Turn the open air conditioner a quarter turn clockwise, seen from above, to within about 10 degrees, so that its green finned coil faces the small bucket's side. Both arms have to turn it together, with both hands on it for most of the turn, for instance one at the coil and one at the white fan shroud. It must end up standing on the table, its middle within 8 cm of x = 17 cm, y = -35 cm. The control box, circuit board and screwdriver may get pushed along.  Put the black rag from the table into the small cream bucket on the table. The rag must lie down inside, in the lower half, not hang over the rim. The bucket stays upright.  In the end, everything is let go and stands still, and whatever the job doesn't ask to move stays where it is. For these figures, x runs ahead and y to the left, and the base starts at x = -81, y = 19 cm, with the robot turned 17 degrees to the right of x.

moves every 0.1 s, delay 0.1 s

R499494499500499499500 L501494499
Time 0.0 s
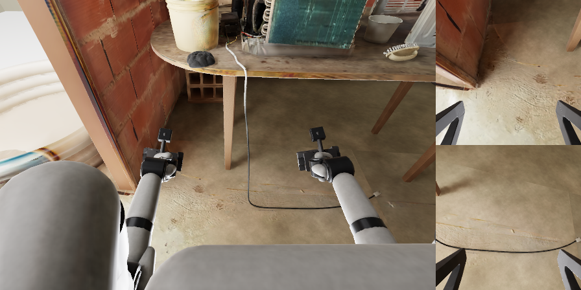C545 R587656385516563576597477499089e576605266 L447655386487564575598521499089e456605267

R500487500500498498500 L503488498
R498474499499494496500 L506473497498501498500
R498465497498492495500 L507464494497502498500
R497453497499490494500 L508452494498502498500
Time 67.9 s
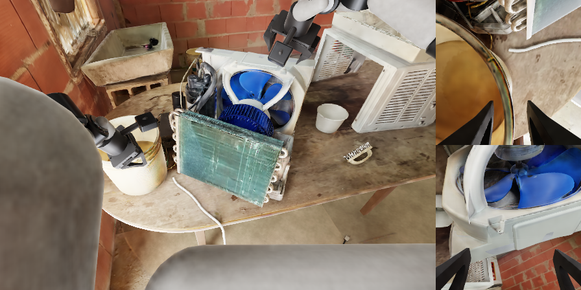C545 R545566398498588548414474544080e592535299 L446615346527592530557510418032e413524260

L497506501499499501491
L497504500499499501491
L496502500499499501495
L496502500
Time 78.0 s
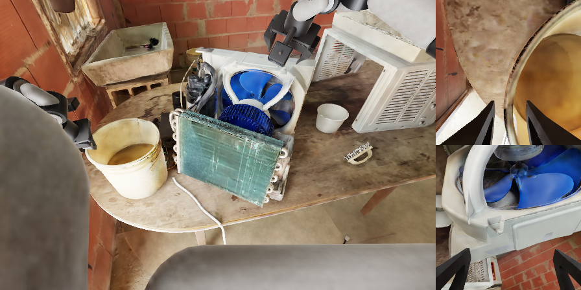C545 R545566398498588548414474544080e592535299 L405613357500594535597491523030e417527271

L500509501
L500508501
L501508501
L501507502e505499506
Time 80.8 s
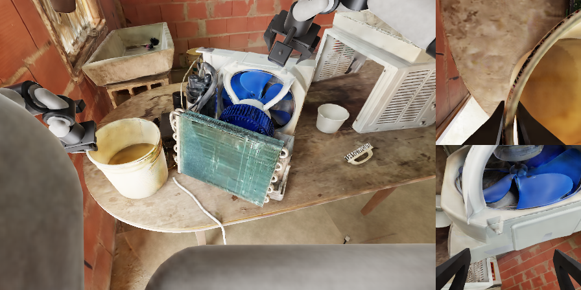C545 R545566398498588548414474544080e592535299 L405617360499593535598493521011e420528275

L522500511501504495490
L524501511501505495490
L524501510502505496490
L526501511502505495490
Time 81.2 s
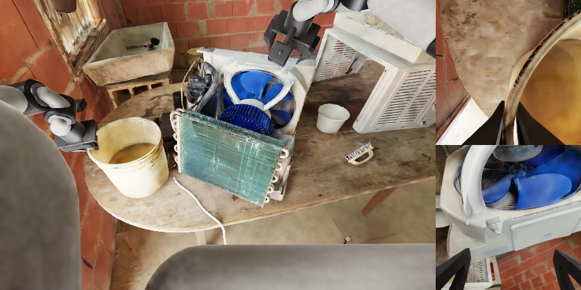C545 R545566398498588548414474544080e592535299 L406617361500593535598493520011e420528277

L528501512502505495490
L528500512502505495490
L528500512502505495490
L527500511502505495490
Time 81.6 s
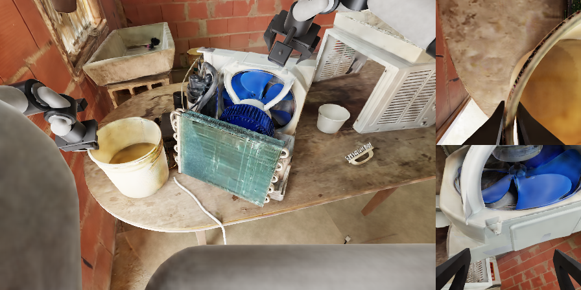C545 R545566398498588548414474544080e592535299 L406617361500593536598493519011e421528277

L527501511502505495490
L527501511501504495490
L527501511501504495490
L527500511502504495490
L527500511502504495490
L527500511502504495490
L529500511502505494490
L531501512502505494490
L534501513502505494490
L537501514502505494490
L537502514502505493490
L539502514502505493490
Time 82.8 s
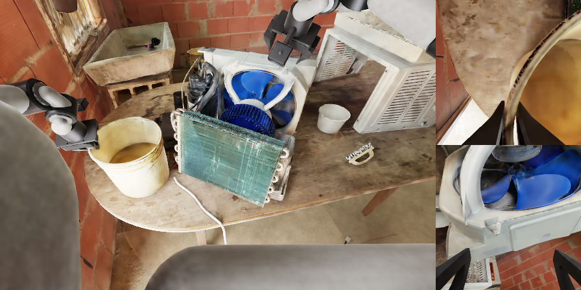C545 R545566398498588548414474544080e592535299 L406617362500593536598493519011e421528277

L542502514501505493490
L542502515501505493490
L544503515502506492490
L500500500500500500490
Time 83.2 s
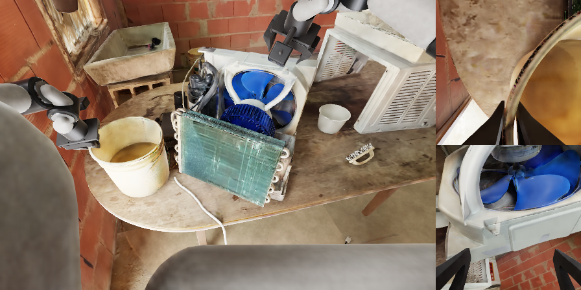C545 R545566398498588548414474544080e592535299 L407617362499594535598494519011e421528277

hold
L505501502
L505500503
L506500503
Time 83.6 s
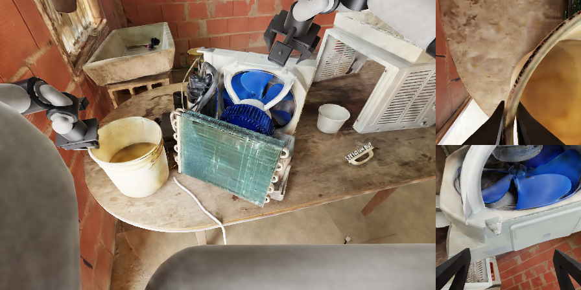C545 R545566398498588548414474544080e592535299 L406617362499594535598494519011e421528277

L506501503
L506501502
L505501502
L504500501500501499514
L503500500
L503501499500501499517
L501500499500500500508
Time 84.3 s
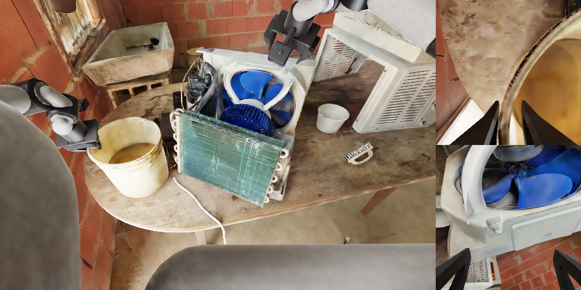C545 R545566398498588548414474544080e592535299 L406618362499594535598494519023e421528277

L501500499500500500523
Re499493500 L501500499500501500521e504495503
Re499493499 L501495498500501499512e504492501
R501498501 L501488501
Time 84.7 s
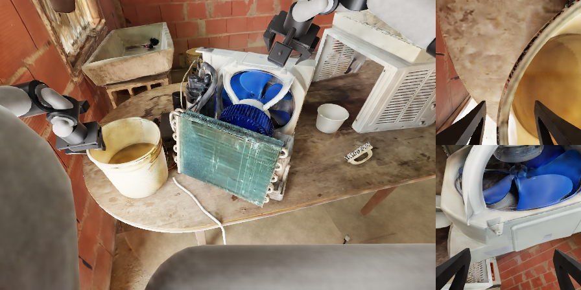C545 R544566398497588548414474543080e592535299 L406619360499594533598494518047e421527277

R502498501 L501477499
R502499501 L501474491
R502499500499502501500 L502469488499502501500
R502499499499503502500 L502466489499503502500
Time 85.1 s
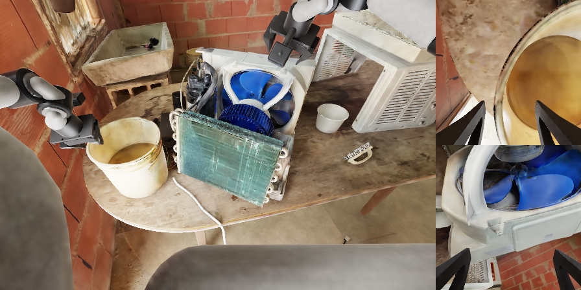C545 R545566398497588548414473544080e593534298 L408609358501594534598493517048e421521274

R504499497499506502500 L507469494499508502508
R505499496498508503500 L511473497499512503508
R505501493497510504500 L517479500498517503508
R506502493497512504500 L521481502498519503500
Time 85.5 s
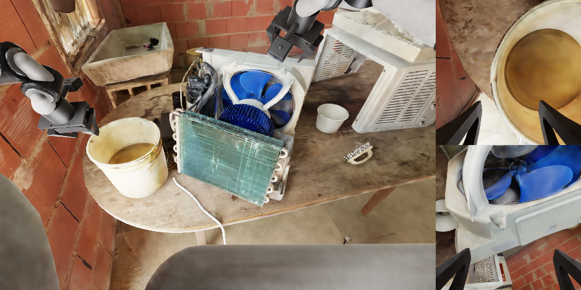C545 R547564398498588547420470552080e594533298 L410599357501594533600497505056e421516270

R508504492496512504500e506493494 L520482504498519503506
R508505492496512504500e505491494 L523482505498520503500
R509502493497512504500 L523483505498520504506
R506496494498512505500 L523482505498520504500
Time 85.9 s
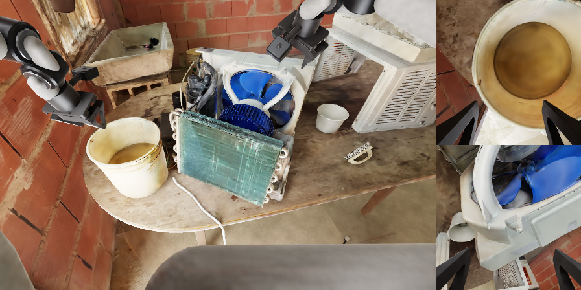C545 R550566396500590543434468568080e596532295 L418592358505595530597502477063e423512270

R506498493497512505500 L522483504498520503506
R507500492496512505500 L521483504497520503500
R507501492496512505500e503490495 L521483504498520504505
R507501492497512505500e502488495 L523483505498520504500
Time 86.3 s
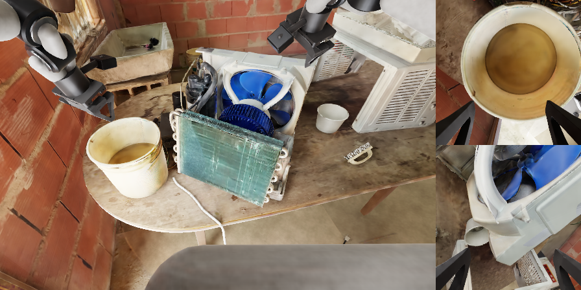C545 R553565393500592540450465579080e598531294 L425585360507597525587506451069e425508270

R507498494498512505500 L524485505498521503500
R508496495498512505500 L523486506499521504500
R505498493497511505500 L522490505498520504500
R505500492496512505500 L522493505498520504500
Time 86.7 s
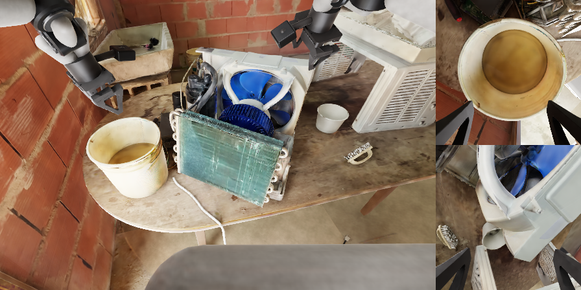C545 R557565391500593537468465588080e599528292 L433580362508598520569509428071e428505271

R506500493496512505500e500489497 L522496505498521503500
R506499493497512505500e499488496 L522497504498521503500
R508497495498512504500 L522497503498520504500
R509498494498513505500 L521497503498520504500
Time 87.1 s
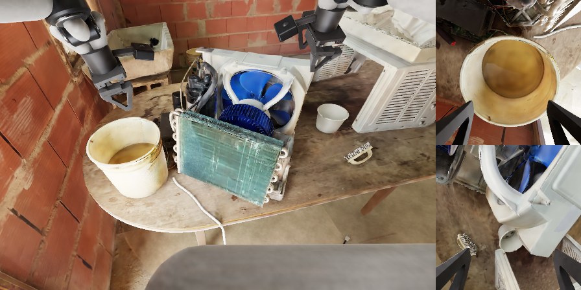C545 R559564389499595533487467594080e599525291 L441578364508599515546510412071e430504272

R506501493497512505500 L522497504497520504500
R505501493496512505500 L521497504497520504500
R505500493496512505500e498491498 L520497504498520504500e502503507
R504499493497512505500e498489497 L517497504498519504500e501504507
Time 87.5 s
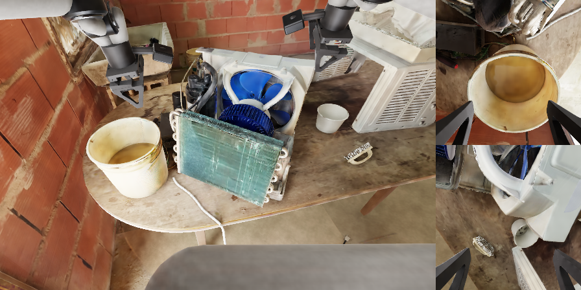C545 R563564387498596529507471595080e599524291 L450577366506599510518509402071e433503275

R506498494498512505500 L519497504498520504500
R507498495498512505500 L520500503497520504500
R508500495497512505500 L520498504497520504500
R508499495497512506500 L518496505498519504500
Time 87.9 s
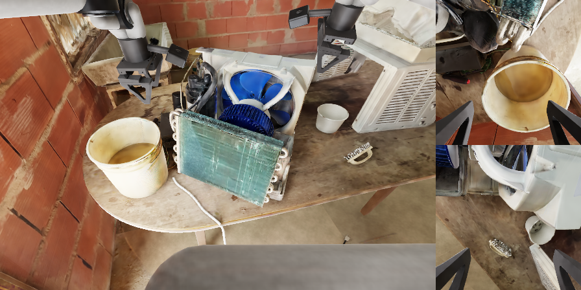C545 R566564384496597526528476593080e599522290 L459575368501600506485506401071e435504279

R507498494497513506500 L519497505498519504500
R507499494497513505500e498492499 L519498505498519504500
R507500494497513505500e497492499 L519498505497520504500
R507498495498512505500 L519498504497520504500
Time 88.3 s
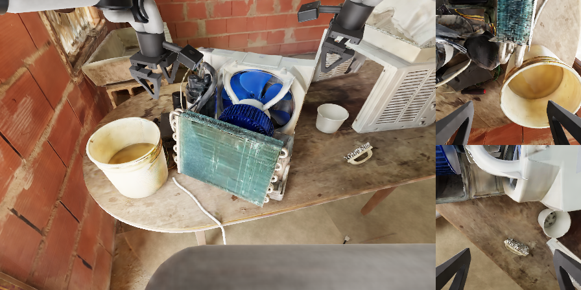C545 R569564382493597524545482587080e599521290 L465574369498600504461503408071e438505282

R506499495497512505500 L518498505498519504500
R506499495497513506500 L519498504498519504500
R506500495497512506500 L517498504498518504500
R502499496498509504500 L515498504498515503500
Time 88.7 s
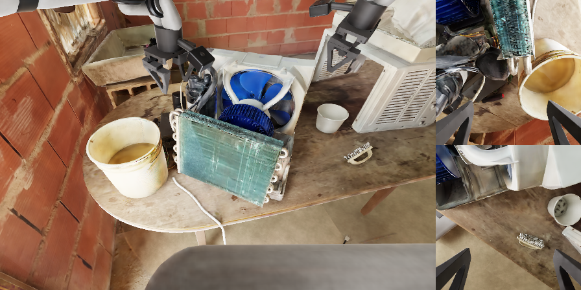C545 R573563380491597522562489578080e599520290 L473573371493600503437498422071e441506287

R503500497498507503500 L511499503498512503500
R500500499499504502500 L505500501499507502500
R499500499499503502500 L504500501499505501500
R499501498499504502500e498494499 L505499502499506502500e511497505
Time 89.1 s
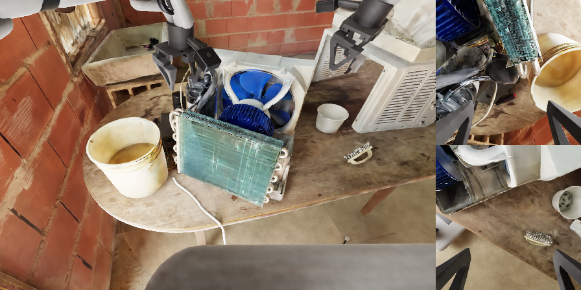C545 R574562379489597521569492572080e598519290 L477572372491600502426495433071e445508291

R500500498499504503500e498493499 L506499502499507502500e513496505
R502498499499504502500 L509498502499508501500
R501499499499504501500 L509496503500507501500
R501501498499504501500 L506498502500505501500
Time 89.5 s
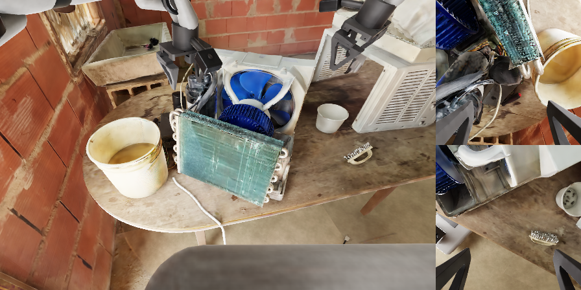C545 R576563378488597520574496567080e598518289 L480572373489599502420493440071e448507292

R498501499 L502500500499503501500
R497500500 L500499501
R497500500
R497500500
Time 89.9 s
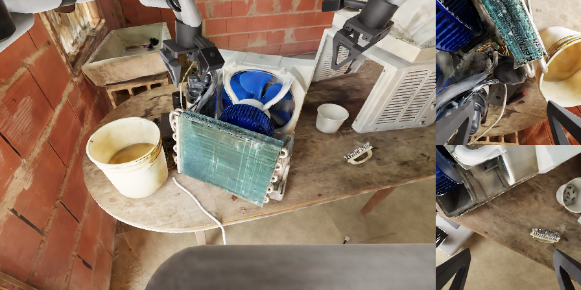C545 R576563378488597520575496566080e598518289 L481572373489599502419492442071e449508293

R497500500
R497500500
R498499500
hold
hold
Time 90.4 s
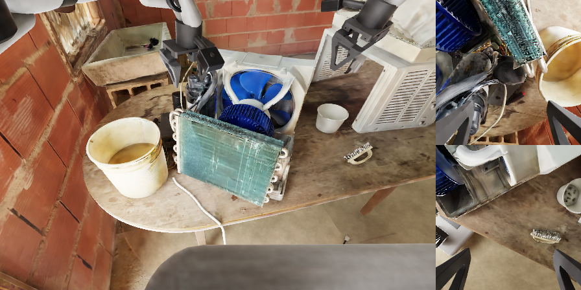C545 R575563378487597520575496566080e598518290 L481572373488599502419491443071e449508293

B500495505
B500490509
B501485513
B501482513
B501481515
B500480515
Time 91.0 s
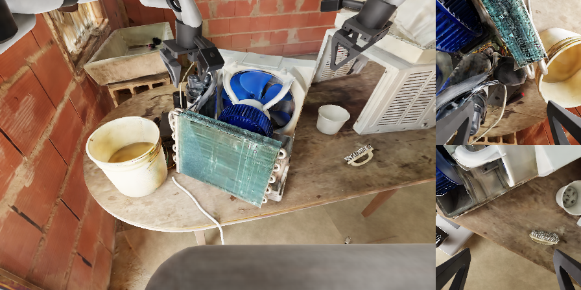C545 R575563378487597520575496566080e598518290 L481572373488599502419491443071e449508293

B500480515
B500480515
B500481515
B500481515
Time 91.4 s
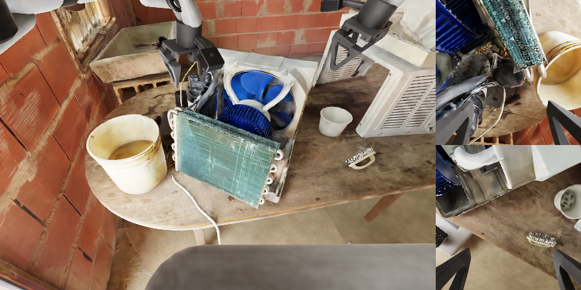C545 R575563378487597520575496566080e598518290 L481572373488599502419491443071e449508293

B500481514
B500481514
B500481514
B500481515
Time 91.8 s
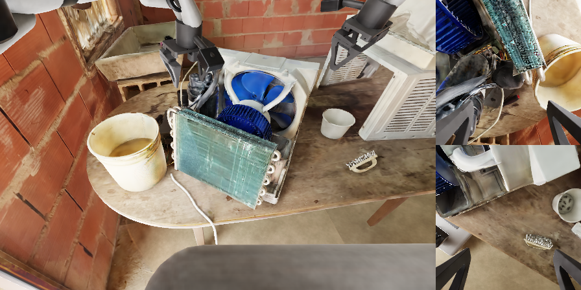C545 R575563378487597520575496566080e598518290 L481572373488599502419491443071e449508293

B500481515
B500481515
B501480515
B501480515
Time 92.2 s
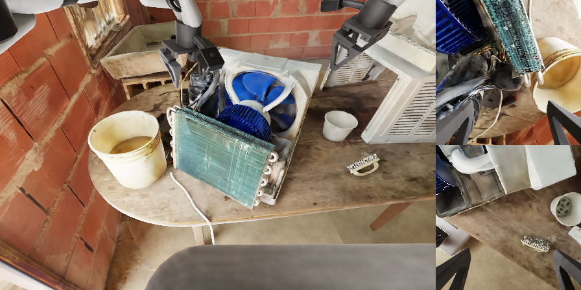C545 R575563378487597520575496566080e598518290 L481572373488599502419491443071e449508293

B501480515
B500481514
B500481514
B500481514
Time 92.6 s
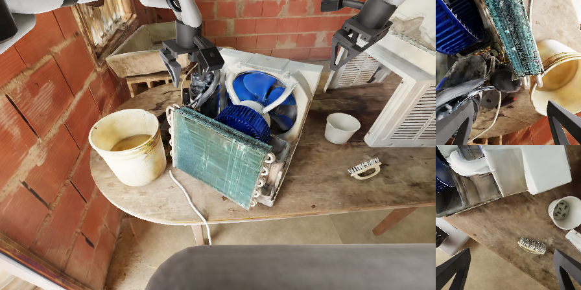C545 R575563378487597520575496566080e598518290 L481572373488599502419491443071e449508293

B500481515
B500481515
B500481515
B500481515
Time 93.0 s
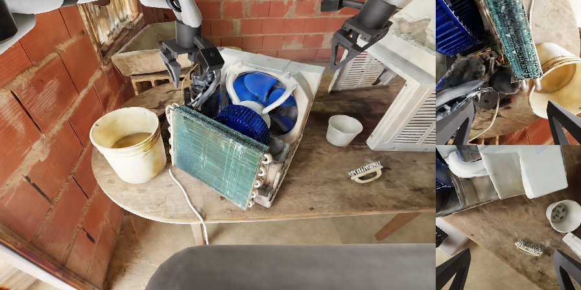C545 R575563378487597520575496566080e598518290 L481572373488599502419491443071e449508293

B500481514
B500481514
B500481515
B500481515
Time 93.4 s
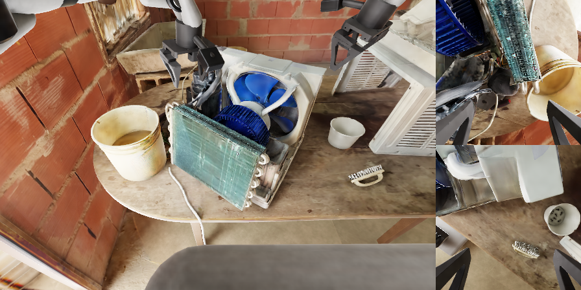C545 R575563378487597520575496566080e598518290 L481572373488599502419491443071e449508293

B500481515
B500481515
B500481514
B500481514
